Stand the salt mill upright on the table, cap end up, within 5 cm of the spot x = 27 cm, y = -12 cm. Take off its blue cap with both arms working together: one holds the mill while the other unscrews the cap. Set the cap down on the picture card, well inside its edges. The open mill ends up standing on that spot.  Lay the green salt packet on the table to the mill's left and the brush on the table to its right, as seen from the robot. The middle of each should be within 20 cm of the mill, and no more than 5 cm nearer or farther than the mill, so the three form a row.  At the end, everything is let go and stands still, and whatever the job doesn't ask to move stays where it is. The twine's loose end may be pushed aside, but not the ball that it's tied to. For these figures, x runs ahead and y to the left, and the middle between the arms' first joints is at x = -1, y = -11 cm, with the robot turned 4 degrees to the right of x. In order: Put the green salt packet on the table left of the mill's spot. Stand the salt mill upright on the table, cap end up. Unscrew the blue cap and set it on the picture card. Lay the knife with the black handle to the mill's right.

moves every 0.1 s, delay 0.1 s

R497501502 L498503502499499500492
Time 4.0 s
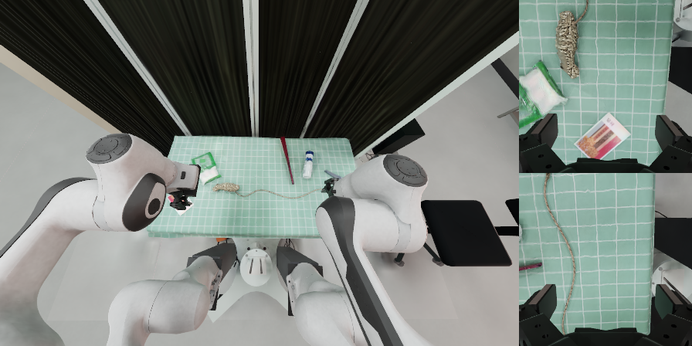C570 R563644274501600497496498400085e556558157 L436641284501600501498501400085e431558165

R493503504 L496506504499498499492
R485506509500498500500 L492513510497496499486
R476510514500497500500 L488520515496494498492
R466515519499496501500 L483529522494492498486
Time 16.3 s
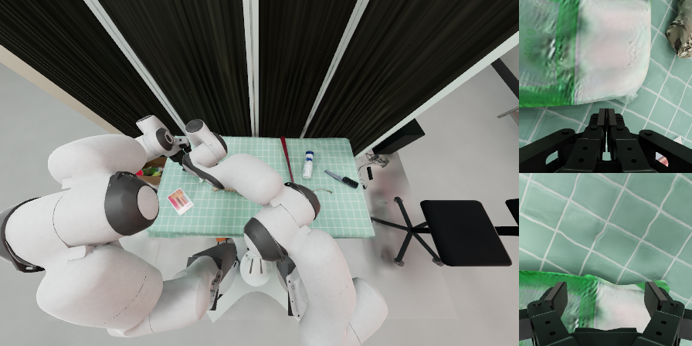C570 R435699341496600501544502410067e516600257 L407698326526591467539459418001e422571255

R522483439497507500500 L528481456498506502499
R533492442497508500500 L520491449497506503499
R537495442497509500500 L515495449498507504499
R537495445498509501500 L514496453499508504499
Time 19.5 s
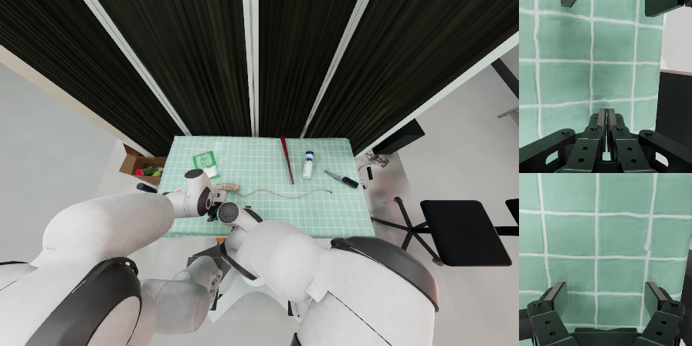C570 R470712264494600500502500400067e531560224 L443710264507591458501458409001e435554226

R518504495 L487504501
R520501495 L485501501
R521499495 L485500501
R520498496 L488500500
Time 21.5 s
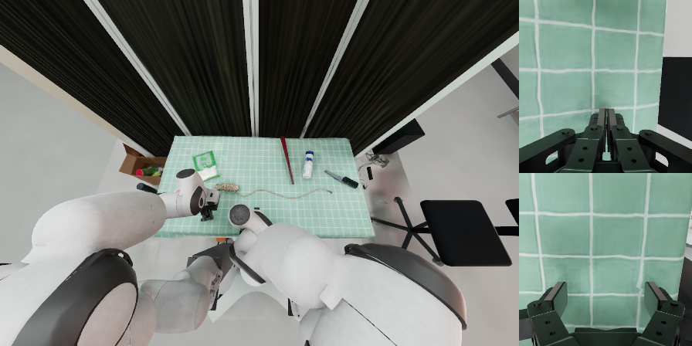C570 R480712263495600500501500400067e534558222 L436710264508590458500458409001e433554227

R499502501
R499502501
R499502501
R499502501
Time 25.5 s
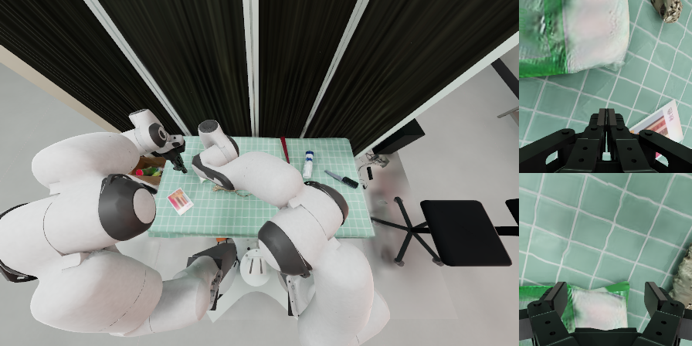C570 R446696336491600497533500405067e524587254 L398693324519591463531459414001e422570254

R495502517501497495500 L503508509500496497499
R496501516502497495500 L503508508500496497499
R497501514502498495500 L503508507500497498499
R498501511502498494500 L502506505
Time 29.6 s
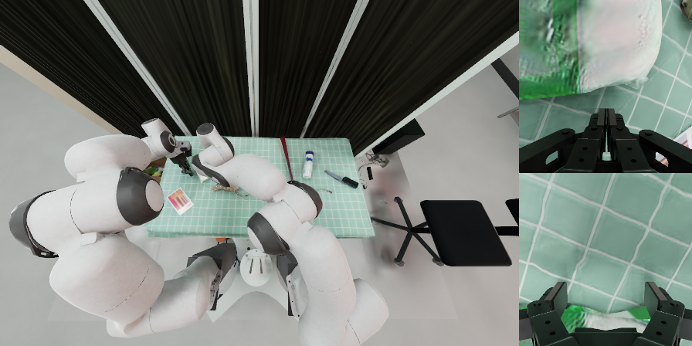C570 R442711341496600495537497407067e518604260 L401708325522590462533457416001e420577260

R494512506503500501500 L502516510
R494511506503500501500 L502516510
R494509506503500501500 L502513510
R495506507503500501500 L501511510
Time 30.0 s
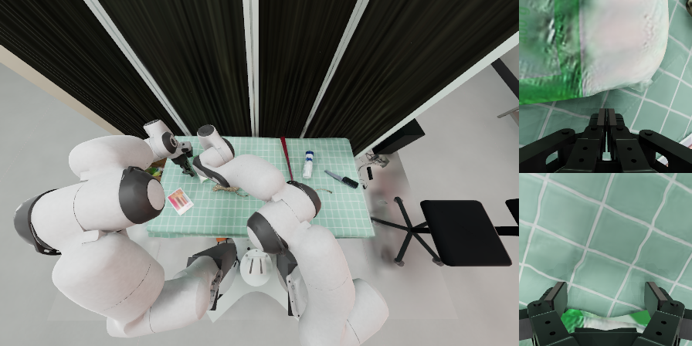C570 R442713341496600495537497407067e517605260 L401710325522590462533457416001e420578261

R495505507503500501500 L501509510
R495504507503500501500 L500508510
R496504507503500501500 L500508510
R497504505 L500507509
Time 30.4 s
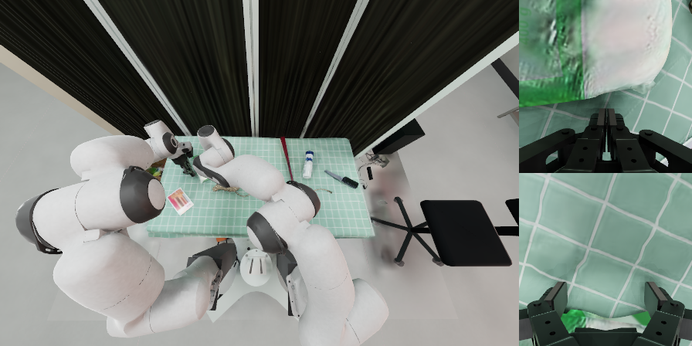C570 R441714342495600496537498407067e517606260 L402711326522590463533457416001e420578262

R498503503 L500506507
R499501502 L500504505
L500501503
hold
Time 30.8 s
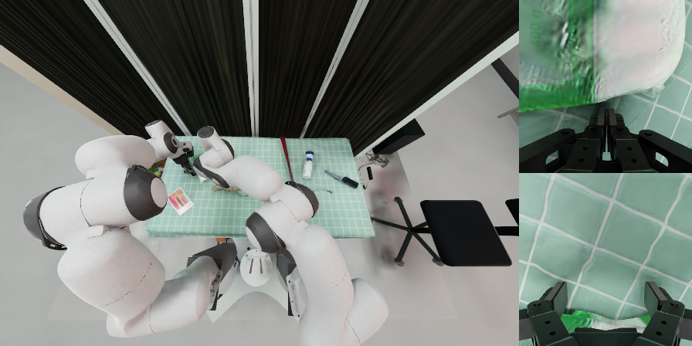C570 R441715343495600498537500407067e516607260 L402712327522590464534458416001e420580263

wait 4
R500501498 L500501499
R499502498 L500502499
R497503497 L500504499
R495505497 L500506499
R492505496 L500508499
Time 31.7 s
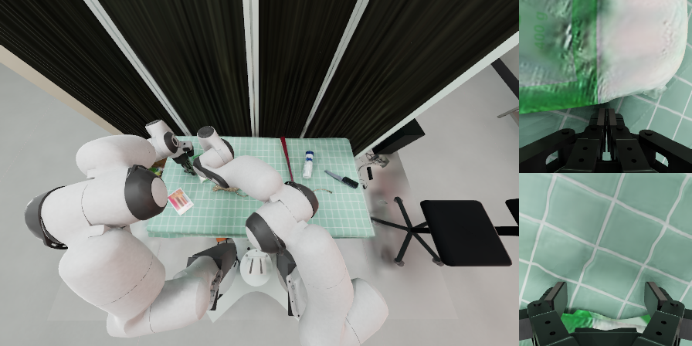C570 R440715343495600498537500407067e516607260 L402712328522591464534458416001e420580263

R489505496 L500510499
R488503496 L501510500
R486503495 L502510500
R486503494 L506510502
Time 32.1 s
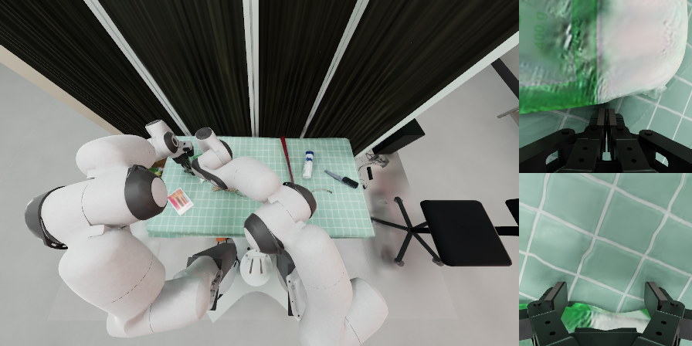C570 R438715342495600498537500407067e515608260 L402712328522591464534458416001e420580263

R485503494 L509509503
R485502493 L514508505
R482501492 L518507506
R481497492 L520503507
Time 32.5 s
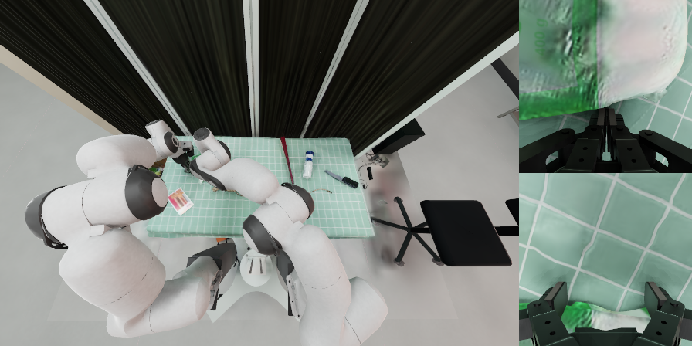C570 R437715342496600499537501407067e514608259 L402712328522591464535458416001e420580263

R479493491 L523498508
R478476490 L523482508
R476459489 L523465507
R477442482498500503500 L524446501
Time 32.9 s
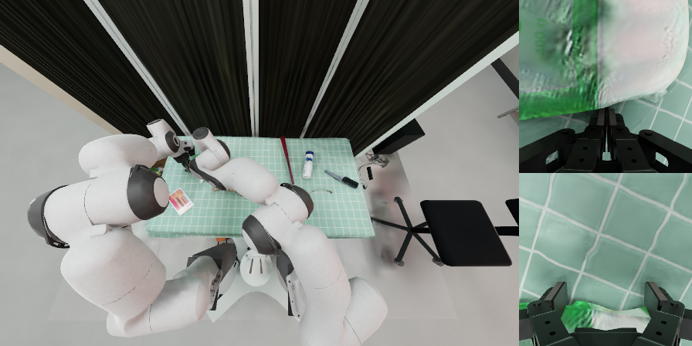C570 R438714343498600500537500407067e514608259 L402711329521591464535459416001e421579263

R479428474498501503500 L526432493499502498499
R486436459498502503500 L532439480499504498499
R493450444497504504500 L538452467499506498499
R496467438496504504500 L541469461498506498499
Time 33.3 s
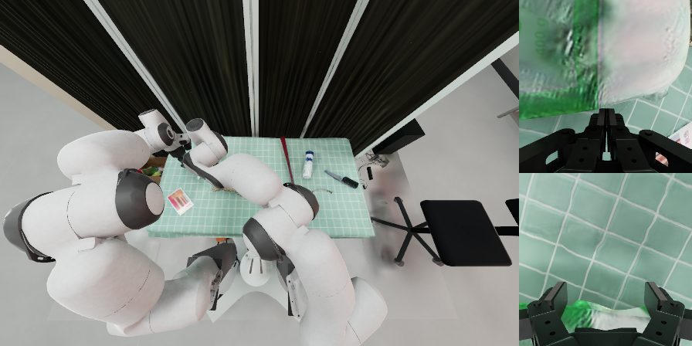C570 R438700343499600501535502407067e515601257 L403698330520591465534460415001e422574258

R500480432496505505500 L545481455498506498499
R501486430497506506500 L546486453499507498499
R500489431497506507500 L545488455500507498499
R501489430498506507500 L546488453501507497499
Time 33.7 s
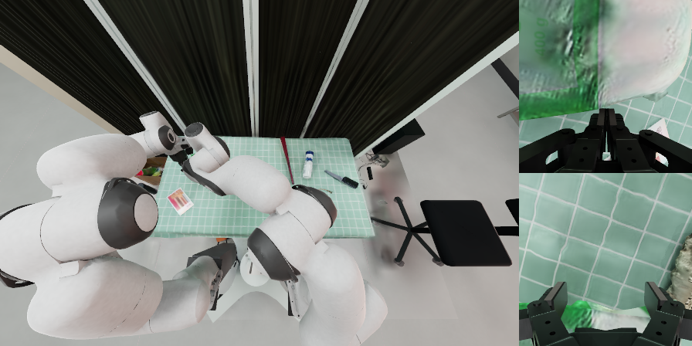C570 R444696332502600500531500405067e519587251 L408694320518590461530458414001e425567251

R501488430498507507500 L547488453501508497499
R500488432498507507500 L546488455502508497499
R501488432498507507500 L546488454502508497499
R501488432498507508500 L547488454502509497499
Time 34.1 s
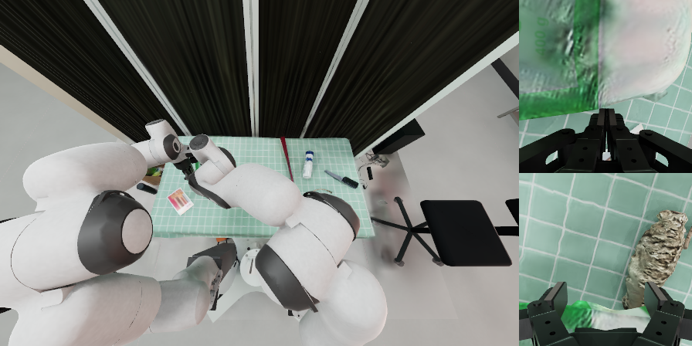C570 R451696319502600500526499403067e523577244 L414694310516590460526457414001e427562244

R499488434499507508500 L545488456502509497499
R499488434499507508500 L545488455502509497499
R499488434500507507500 L546489454503509497499
R497489437500507507500 L544489456503509497499
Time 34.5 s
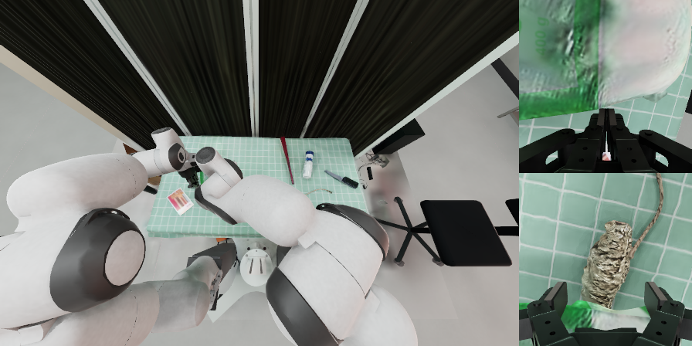C570 R457696306502600499520499402067e528569237 L421694299514590458521456413001e429558237

R497489436500507507500 L544489454503509497499
R497489436500507507500 L544489453503509497499
R496489439500507507500 L543489455503509497499
R496489439501507507500 L544489455503509497499
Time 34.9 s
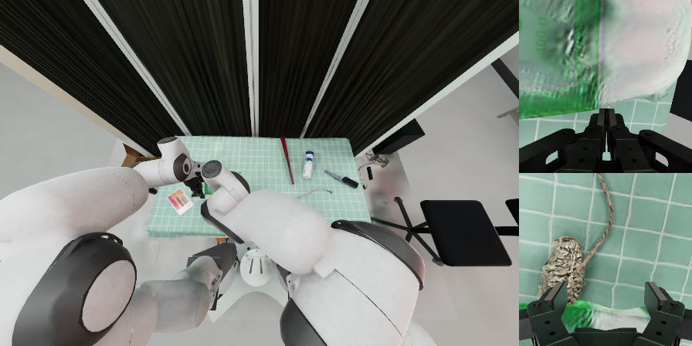C570 R464696293502600499514498401067e532562229 L427694288512590457515456412001e430555229

R496489439501507507500 L544489454503510498499
R494489443501507507500 L542489456503509498499
R494491442502506507500 L543492454503509498499
R494493443502506507500 L543494453503509498499
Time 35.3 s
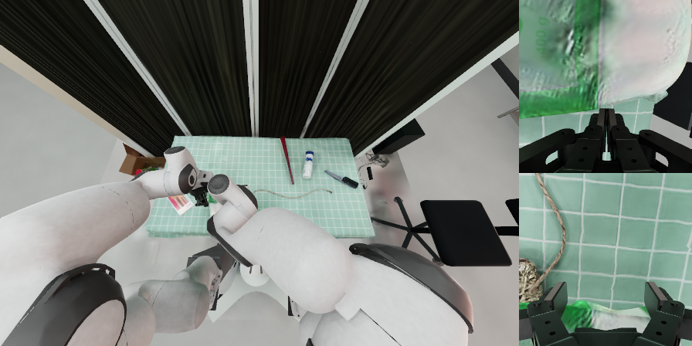C570 R471695280502600498507498400067e536557221 L433693278510590457509456411001e432552221

R491494449502505507500 L540495458502508498499
R487502458502504507500 L536502465502506498499
R484508467503503507500 L533509472502505498499
R480521476503502507500 L528523480502503498499
